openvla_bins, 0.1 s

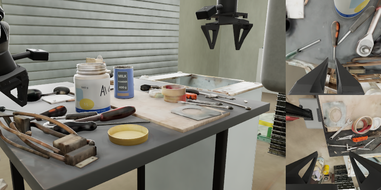R 244 -148 743, 0 98 21, -57 -17 80, 89. L -313 14 634, 14 81 57, 74 29 -60, 20. Camera 221, 0 -98 -22

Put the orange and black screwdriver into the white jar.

128 128 128 128 128 128 251 127 130 128 128 128 128 61
